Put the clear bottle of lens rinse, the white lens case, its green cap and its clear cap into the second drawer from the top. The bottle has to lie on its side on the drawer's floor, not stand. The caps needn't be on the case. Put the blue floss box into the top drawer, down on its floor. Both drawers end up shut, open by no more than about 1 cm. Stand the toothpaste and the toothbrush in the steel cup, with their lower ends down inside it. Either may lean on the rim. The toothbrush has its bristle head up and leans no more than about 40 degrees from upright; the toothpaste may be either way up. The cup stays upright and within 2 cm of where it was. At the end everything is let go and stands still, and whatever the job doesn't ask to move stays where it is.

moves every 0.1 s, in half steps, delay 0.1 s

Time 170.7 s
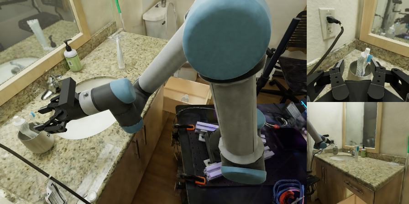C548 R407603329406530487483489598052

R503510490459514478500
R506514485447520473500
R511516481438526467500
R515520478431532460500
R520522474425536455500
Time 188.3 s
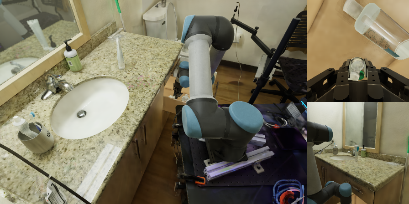C548 R543740487486599496526499403025

R500504502
hold
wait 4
R496510501
R492522503
R487532504
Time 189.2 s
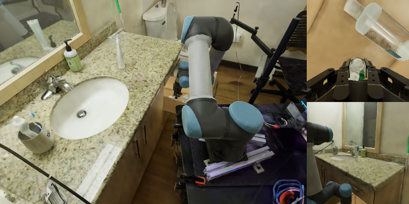C548 R543741487486599496526500404025

R485538506
R485542506
R483544508
R483544508
R483544508
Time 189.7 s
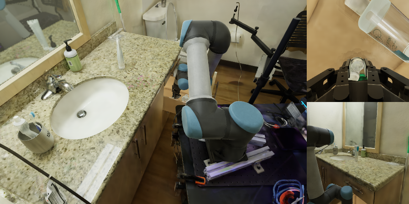C548 R541747488486599496527500404025

R487534504
R492524503
R494514501
R496506501500500500516
R498504500500500500516
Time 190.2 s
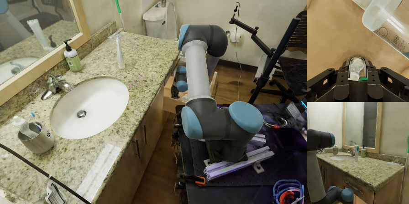C548 R539751489487599496527500404025

R498502500500500500516
R500500500500500500516
R500500500500500500516
hold
hold
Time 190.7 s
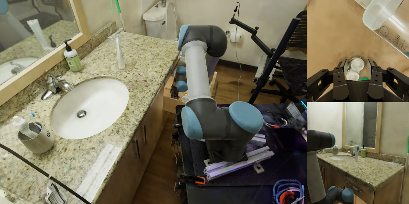C548 R539752489487599496527500404041

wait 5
R504488499
R508476497
R513466496
R517458494
R519454495500500500460
R519452493500500500460
R519452493500500500460
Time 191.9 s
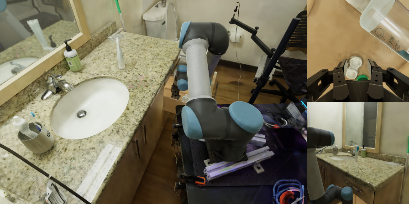C548 R540748488486599496527500404041

R519452493
R515462496500500500469
R512472498500500500485
R508482499
R506490499
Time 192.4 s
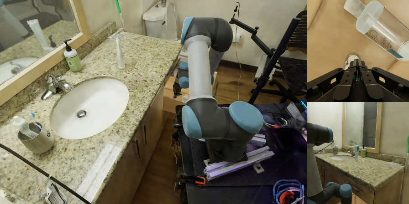C548 R542742487486599496527500404002

R504494501
R504494501
R502496500
hold
hold
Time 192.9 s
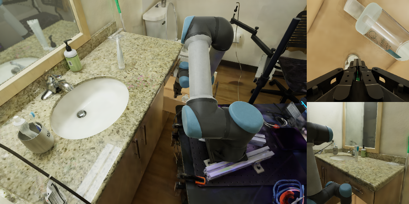C548 R543741487486599496527500404002

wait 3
R506496501500498498499
R520480503503492496499
R542456504505482495499
R568426503505472491499
R597398501506460487499
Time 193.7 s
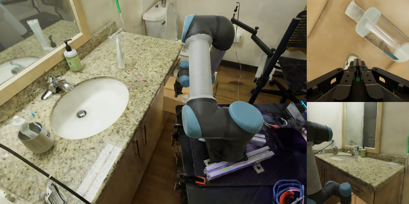C548 R545739488488599496530500405002

R622372496506450483499
R641352487507442479499
R653338475505434476499
R661330461501430476499
R661328447497428475499
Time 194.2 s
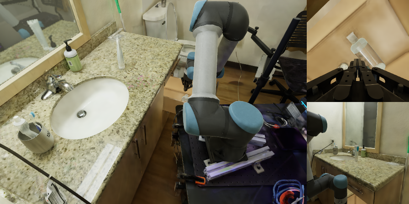C548 R561722487496600498550500414002

R656332437495428475499
R647342429493432477499
R631358425491438479499
R613376427491446481499
R592400436490454485499
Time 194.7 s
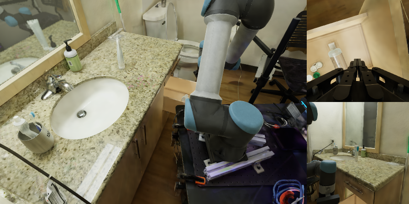C548 R584697479510599498578491438002

R565428450491466489499
R543454466495478493499
R523474479497488495499
R512488489498494498499
R505494495
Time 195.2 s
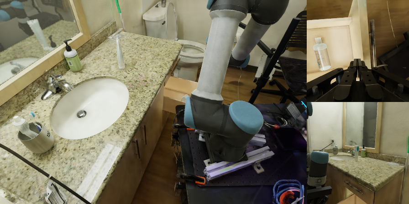C548 R596684471517598496587483455002

hold
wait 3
R530496488496496499499
R582486461490488497499
R608480446488484496499
R595482453488486496499
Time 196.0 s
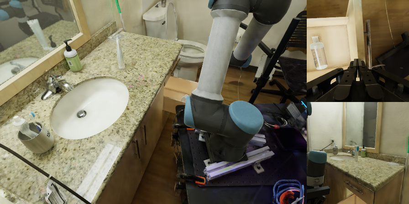C548 R598684470518598495588482456002

R569488465492490497499
R539494479496494499499
R519496491
R509498495
hold
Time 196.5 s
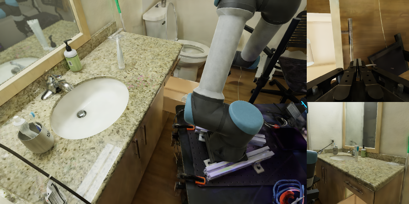C548 R609681464520598492590479463002

hold
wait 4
R500512502
R500524500
R500536500
R500542498
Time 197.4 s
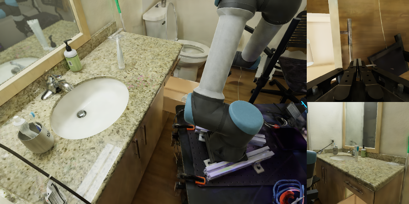C548 R610682464519598492590479463002

R502548498
R503550496
R503552496
R503552496
R496540499
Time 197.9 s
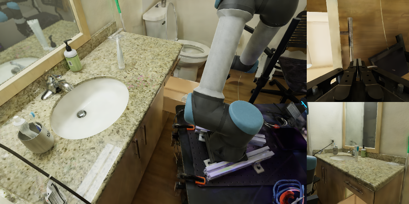C548 R610688464519598493590479463002

R492528501500500502499
R487518504
R483510508501500504499
R479506509501500506499
R474504513503500508499
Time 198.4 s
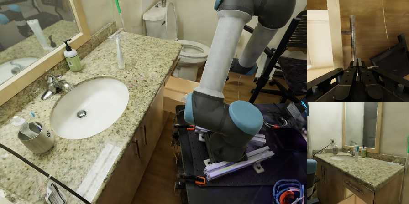C548 R609692464519598493591480463002

R466504513504500513499
R461504517506500515499
R457502518506500515499
R453502520506500517499
R451500520506500517499
